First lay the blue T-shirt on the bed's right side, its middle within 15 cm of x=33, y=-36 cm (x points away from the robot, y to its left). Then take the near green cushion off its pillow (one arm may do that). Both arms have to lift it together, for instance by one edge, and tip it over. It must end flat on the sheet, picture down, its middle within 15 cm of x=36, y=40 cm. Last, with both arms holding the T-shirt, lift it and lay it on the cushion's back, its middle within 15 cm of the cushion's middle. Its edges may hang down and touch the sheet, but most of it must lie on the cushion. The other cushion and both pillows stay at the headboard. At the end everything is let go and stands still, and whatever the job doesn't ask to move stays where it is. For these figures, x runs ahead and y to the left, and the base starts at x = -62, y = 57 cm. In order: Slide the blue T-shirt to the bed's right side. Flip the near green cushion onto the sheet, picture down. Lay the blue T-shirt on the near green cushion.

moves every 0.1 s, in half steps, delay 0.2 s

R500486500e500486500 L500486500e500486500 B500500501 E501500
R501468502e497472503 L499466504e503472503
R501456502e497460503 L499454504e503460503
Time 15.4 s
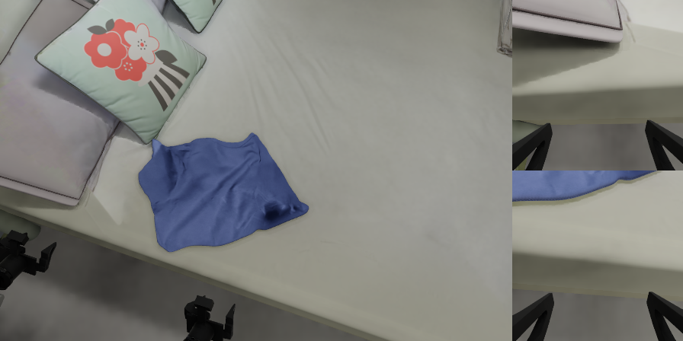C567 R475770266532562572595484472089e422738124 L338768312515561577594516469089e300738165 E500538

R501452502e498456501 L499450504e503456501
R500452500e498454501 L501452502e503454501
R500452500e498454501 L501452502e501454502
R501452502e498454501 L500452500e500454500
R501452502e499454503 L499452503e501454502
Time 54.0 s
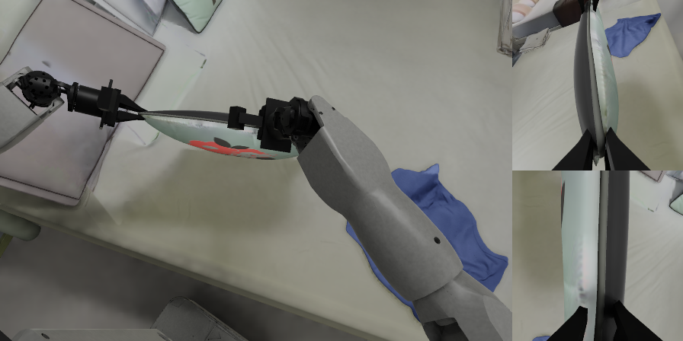C567 R504681350467585541513461591017e579645234 L442677357589546499480537409009e323660274 E500538

R490588463533498499490 L496576455533500488492
R492588467532498501490 L494580458533500488492e514554409
R493580471533498499490 L494570466536500488492e523554412
R494574473534498497490e490566430 L495570467537500487492
R494582466531500496490e484568429 L494578466533502488492
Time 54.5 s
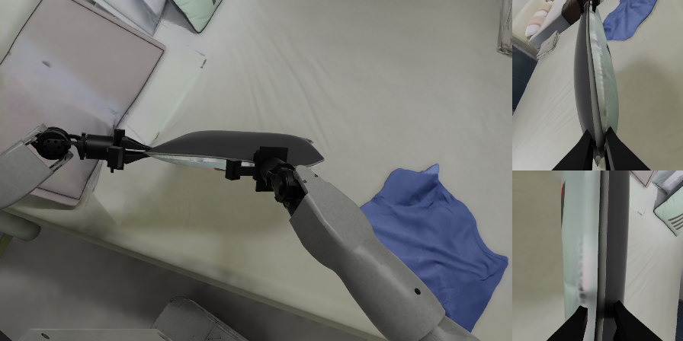C567 R502704343468570565510435575017e580661218 L440701346590541513483563424009e324671253 E500538

R489590459529500500490 L491580465531502492492
R487590456529500500490 L492580462532504493492
R486584454526498499490 L489578462531502492492
R485580455524498501490 L488574464529500493492
R484574458523498499490 L489568469527500494492
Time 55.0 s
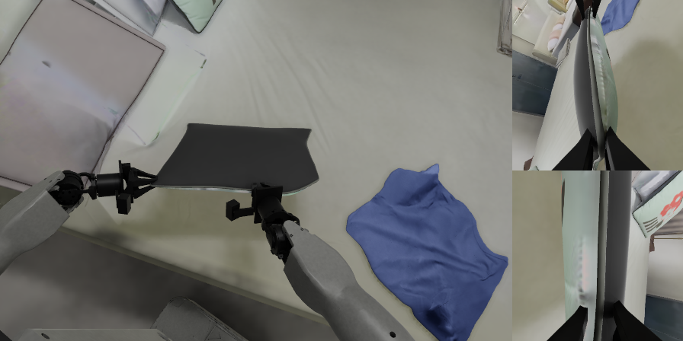C567 R501726334472550582505415553017e577675203 L439723335593530522487582444009e332683233 E500538

R485570459522498500490 L489564473527502494492
R487562466519500499490 L488558479524502496492e514506486
R487560470517498501490e465540466 L490554485522502497492e493494507
R483552475514498503490e464538471 L486544493521504498492
R479550476514498503490 L483540499522504500492
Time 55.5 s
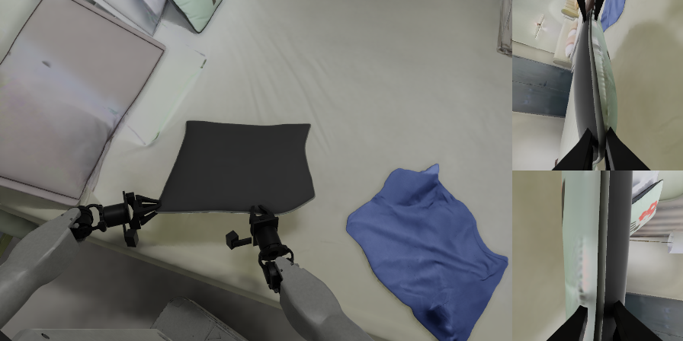C567 R500741326473531591501405533017e571684194 L438741326593520530492592463009e341689221 E500538

R482546481513498501490 L488538503521502498492e490494528
R487542484512496499490 L491536504518500498492e482488541
R484538487511498502490 L488530508518504498492
R481536486511498502490 L485530510519504499492
R486528490508498502490 L489520512514502500492
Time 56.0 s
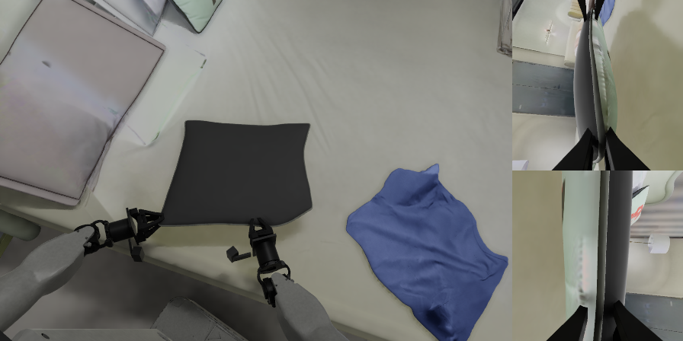C567 R499753322473518595501402519017e565691189 L436753322594514532493597477009e339689223 E500538

R488518493504498502490e476516489 L492510513510502501492e491494530
R489508495e484510491 L492498517506502501492e487490530
R487504494 L492490520
R489500498 L490488521
R491500497 L492490517
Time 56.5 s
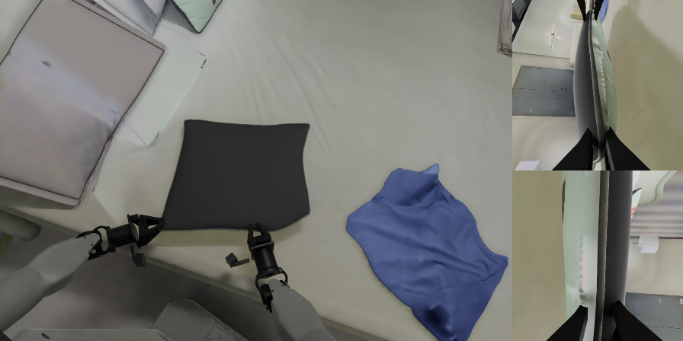C567 R498757321473512595500401513017e560694188 L436757321594512533493598483009e339689226 E500538

R492498498 L494490516
R492498498 L494492513
R493498497 L497494509
R496500498 L497494507
L497494507
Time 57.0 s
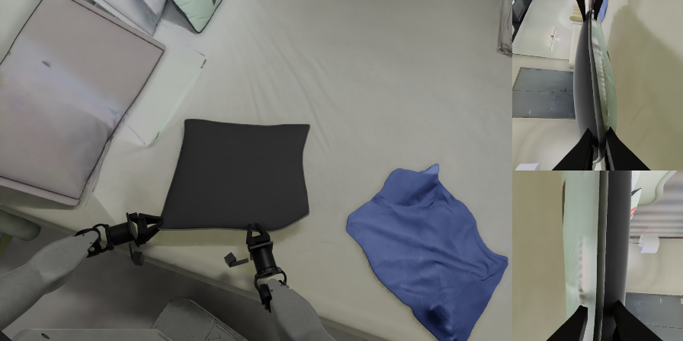C567 R497757321472513595501401513017e560694188 L435757322594512532493598483009e339689227 E500538

L499494506
L499494503
L501496502
L501496502
L501496502
L501494502
L501494502
L501496502
L500496500
L501494502
R500496500500500500529 L501494502501500497537
R500498500500500500529 L500496500501500497537
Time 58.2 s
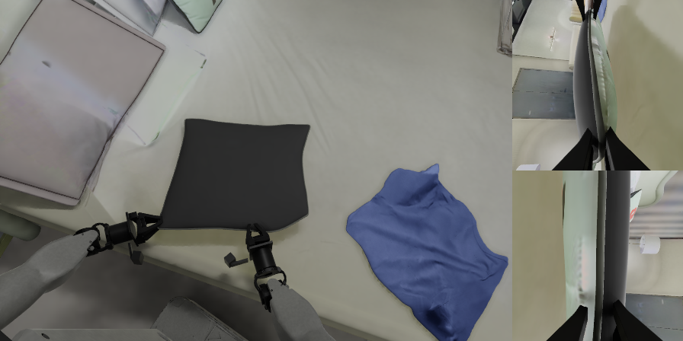C567 R497757321472513595501401514017e560694188 L435757322594513532493598483009e339689227 E500538

R500492500503500498523 L501488502499500496528
R507484507506500498500 L504482499500500493508
R508484509 L502488499
R507488507 L502490499
R506492506 L502494499
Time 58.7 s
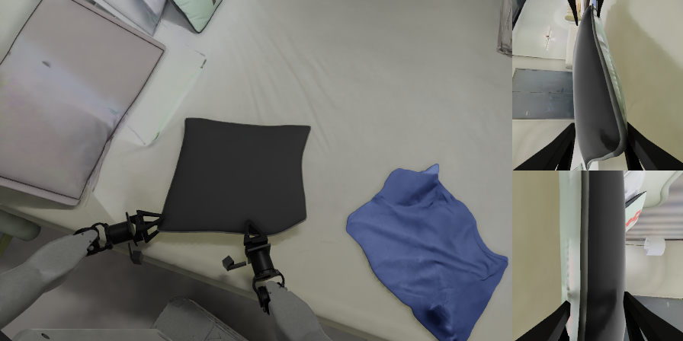C567 R495759319471515594502401517044e560694188 L434759322594514532491598483044e339689227 E500538

R506490491 L493492490
R509490477 L484490484
R511484447 L466486467498500501500
R519488417497502499500 L449486452495500503500
R538480410493508500500 L459468453485498503500e446438476
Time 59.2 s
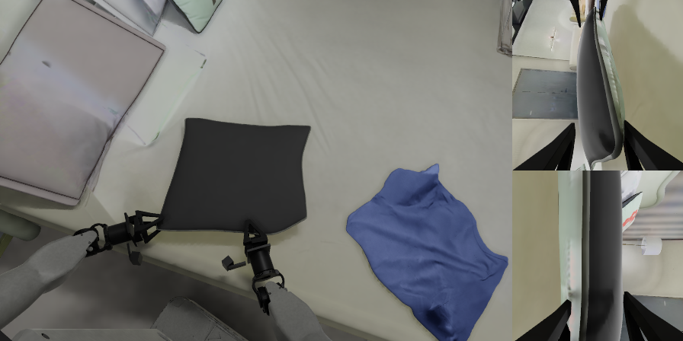C567 R496755317470513595502401514044e562693184 L432757320594513532492598483044e336686226 E500538

R548478410488512501500 L478452459475496502500e445436479
R567460427482518502500e541456413 L512422475465496502500
R584452442478524503500e543450416 L534406487458494502500
R595448444478528503500 L566404487458494502500
R595460437473528503500 L579416488462496508500
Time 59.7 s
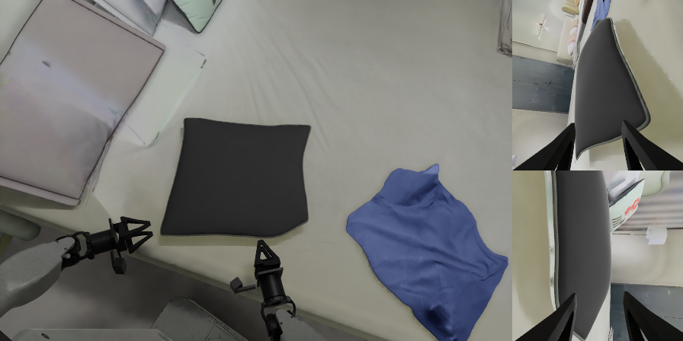C567 R509745300483521596506403522045e572684167 L430743313592522532493590458044e327676222 E500538

R607470436471530503500 L599440494471496514500
R614478434471532503500 L616454497479498519500e528540539
R617486430469534504500 L634464500483500521500
R617490427467534505500 L641460510484498520500
R615490428467534505500e518440440 L626468510486498519500e573574567
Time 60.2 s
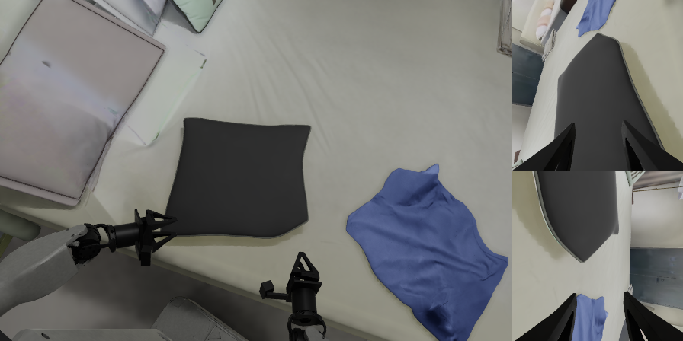C567 R535736287508543590518410541045e580671152 L454732310586544526482574435044e328678227 E500538

R570494453481520501500e507466460 L608472507488498515500e569564560
R567498448479520502500 L604474508488498515500e575562558
R532512457482514505500 L591474507490498514500e573556555
R558502457481520503500 L590476510494500513500e576552557
R549500472488514501500 L585480508498502511500e573544555
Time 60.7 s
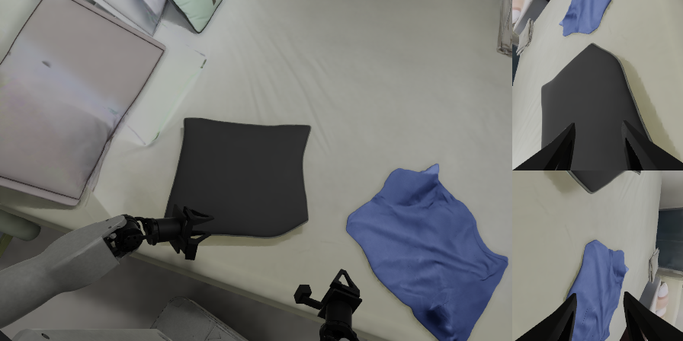C567 R555735275524560576531421552045e584660143 L476729310579558522473564428044e342691239 E500538

R570502458482520502500 L583486510496502512500e577542554
R546506467485514503500 L576484509497500509500
R563512461481518503500 L577492511499502510500
R543512471487512502500 L572498507501504509500
R563516461482518502500e499488484 L575502508501506512500
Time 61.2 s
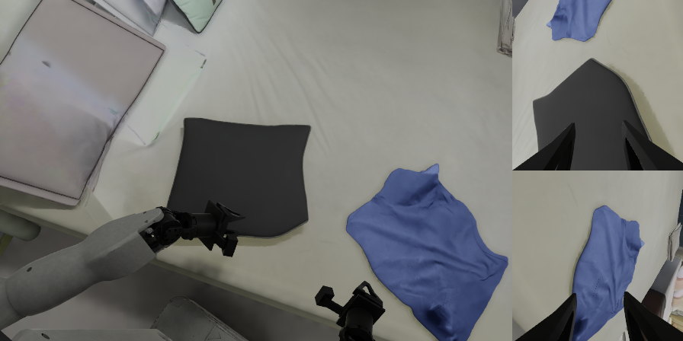C567 R568735268533568565540427556045e586655140 L495727309573566518465559427044e359701250 E500538

R546512472488514501500e497494488 L569500509502506511500
R562524456482520502500 L579500510504508509500
R530532458484512506500 L570500508503506508500
R556526458482518502500 L578506506502506511500
R544514473488512501500 L568504505501506509500
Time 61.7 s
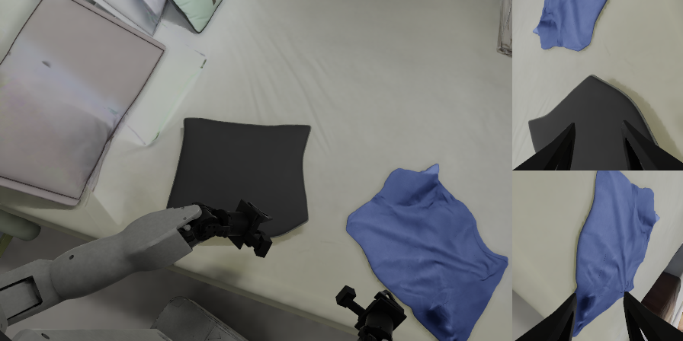C567 R581738262539576552550435558045e586653138 L512730309567573514454556431044e376707261 E500538

R562520463482518502500 L582506503502508511500
R542514472488514503500 L567502506503506508500
R563516465485520503500 L583502505504508509500
R544512473488512501500 L567504503501508509500e570494537
R554518466484516501500 L587514500503510512500e590490541
